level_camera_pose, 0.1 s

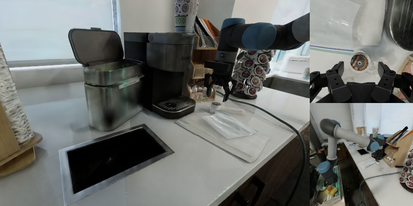R 285 240 621, 0 100 0, -70 0 71, 64. Camera 320, 2 41 91, 100 -4 0
R571560405500600500430500571064

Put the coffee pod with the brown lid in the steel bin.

R572566405500600500430500571064
